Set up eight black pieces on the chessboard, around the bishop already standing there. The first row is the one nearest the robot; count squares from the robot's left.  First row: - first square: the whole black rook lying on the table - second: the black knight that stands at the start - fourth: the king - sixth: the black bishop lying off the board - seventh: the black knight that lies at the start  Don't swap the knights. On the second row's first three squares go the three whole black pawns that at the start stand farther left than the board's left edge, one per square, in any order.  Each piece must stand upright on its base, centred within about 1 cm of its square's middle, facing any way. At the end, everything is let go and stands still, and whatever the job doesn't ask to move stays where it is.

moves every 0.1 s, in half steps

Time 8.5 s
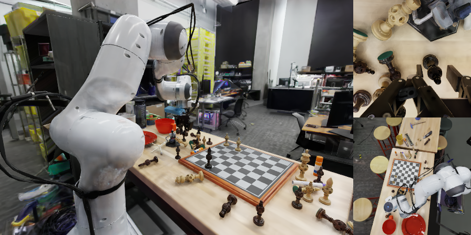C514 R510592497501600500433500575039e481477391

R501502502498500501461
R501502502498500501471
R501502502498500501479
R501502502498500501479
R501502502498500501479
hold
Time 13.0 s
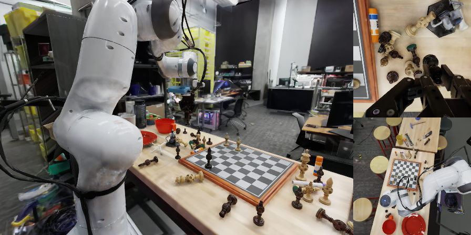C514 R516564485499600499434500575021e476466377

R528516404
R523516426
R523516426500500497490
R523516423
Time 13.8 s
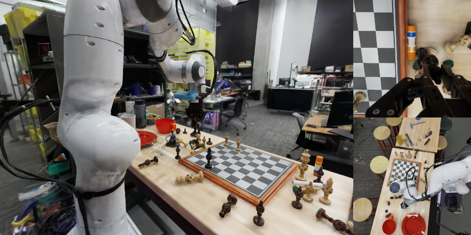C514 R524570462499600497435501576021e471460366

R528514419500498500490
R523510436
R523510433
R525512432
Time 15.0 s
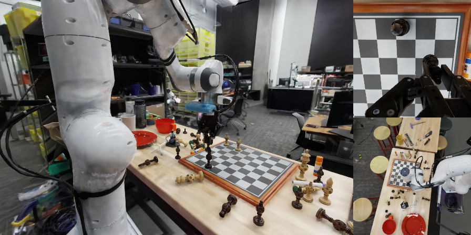C514 R536578430497600494435502576021e467456355

R525512442
R521508453
R518514465
R514516479
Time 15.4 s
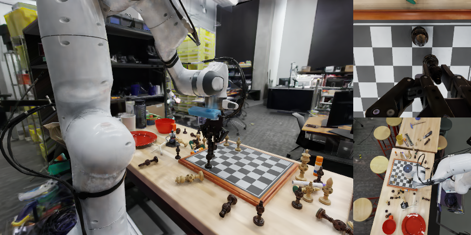C514 R538581422497600494435502576021e467456353

R512520486
R511518488
R514516492
R513514494
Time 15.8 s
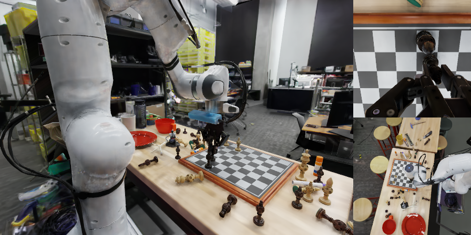C514 R538584420497600495435502576021e467456353

R514514499
R512516503
R514520504
R515518506
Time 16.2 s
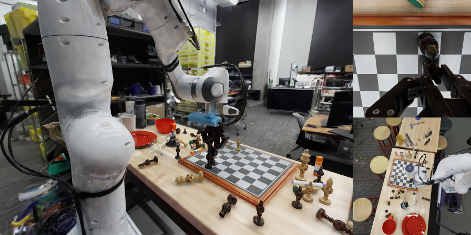C514 R538586419497600495435502576021e467456354

R515512506
R516508508
R516504508
R516502508
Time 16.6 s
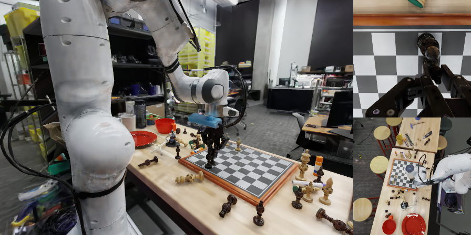C514 R538587419497600495435502576021e468456354

R515502506
R512502506
R511500504
R508500504
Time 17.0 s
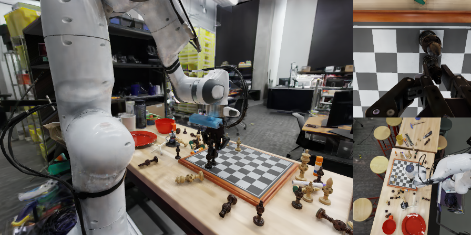C514 R539587419498600496435502576021e468456354

R507500505
R502500503
hold
hold
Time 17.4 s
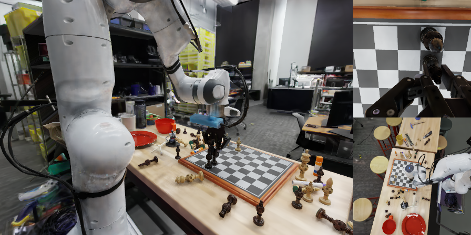C514 R540587420499600495434503575021e469456355

hold
hold
R497500500500500500520
R497500500500500500520
R497500500500500500520
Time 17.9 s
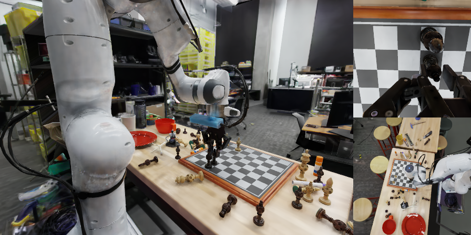C514 R540587420499600495434503575032e469456355

R497500500500500500513
hold
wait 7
R500486500
R500472500
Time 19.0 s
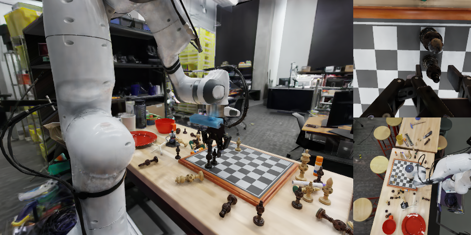C514 R540587420499600495434503575041e469456355

R500436500
R500402500
R498376494
R494362489
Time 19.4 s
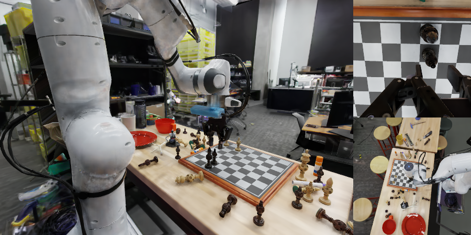C514 R541578420500600495434503575041e465455352

R490388465
R485418443502498503500
R483466421507494502500
R482502410513490500500
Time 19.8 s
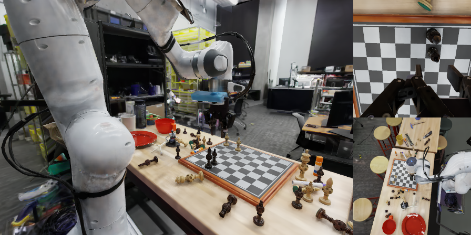C514 R542564413501600496434503575041e456454343

R478524405516488500500
R479532407523486497500
R479532409526484494500
R480530411529484492500
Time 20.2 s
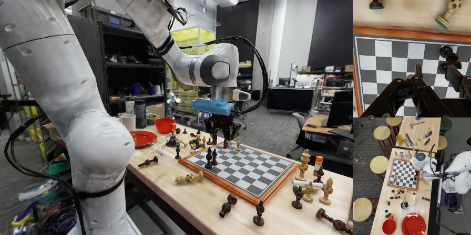C514 R541569399501600503429498570041e450454335

R480528411530482489500
R480526411531482488500
R480526414531482488500
R480524414530484486500
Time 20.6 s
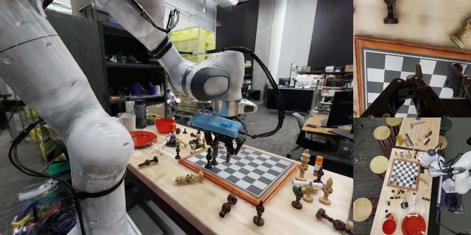C514 R539575385504599516423493563041e443456326

R483524414532484485500
R485524417530484484500
R487522416530484484500
R490522416529484482500
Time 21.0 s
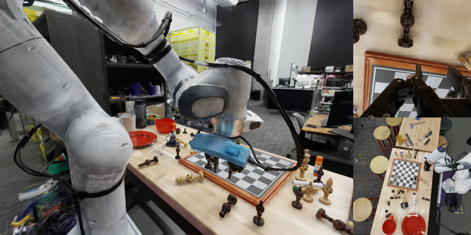C514 R537581372507596529417490555041e437459318

R491520421529486482500
R496510444523490484500
R498506453519492485500
R502502458516492485500
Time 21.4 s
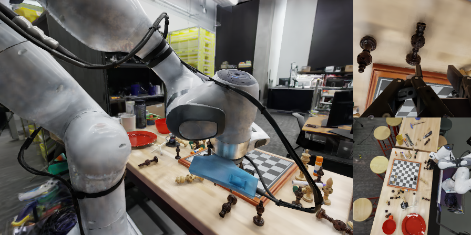C514 R535584363509592539413488549041e433462312

R504504456516492485500
R505504458514494486500
R506502462513496487500
R506498469511498488500
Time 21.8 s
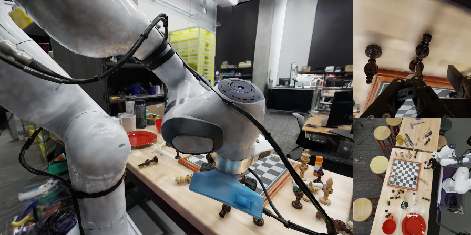C514 R535586358511589545411488544041e432464309

R507494477507500489500
R508494478507500489500
R507494477507500489500
R507496474507498489500
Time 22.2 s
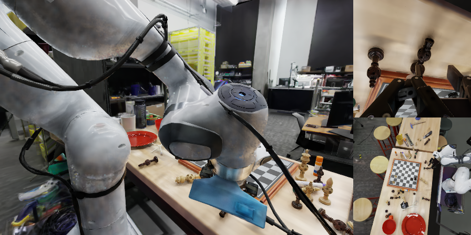C514 R534587356511587547410489543041e432465308

R508496471507498489500
R507494477505500491500
R509492483504502492500
R509490485502502493500
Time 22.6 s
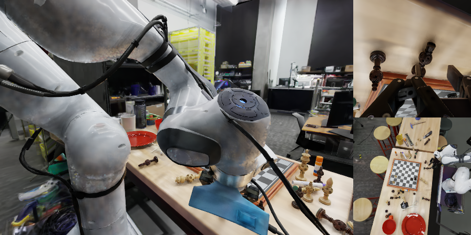C514 R534588354512586549410489542041e431465307

R510490487502502493500
R510490487502502493500
R510490487502502493500
R508490488502502493500
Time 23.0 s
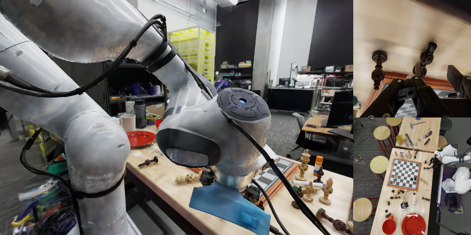C514 R535587353513586549410490542041e431466307

R507492492
R503496498
hold
R498502504
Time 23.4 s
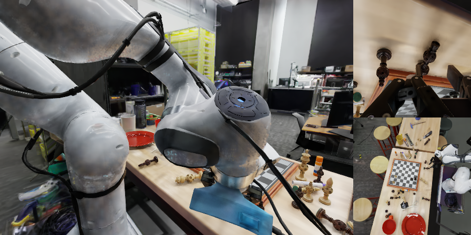C514 R536586352515585550410492542041e429466307

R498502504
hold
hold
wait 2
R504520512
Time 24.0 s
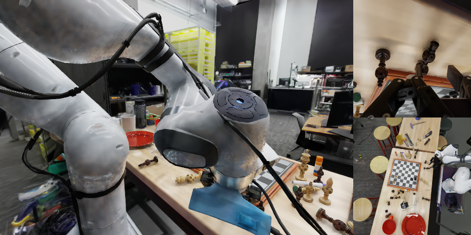C514 R535587352516585550410492542041e430466306

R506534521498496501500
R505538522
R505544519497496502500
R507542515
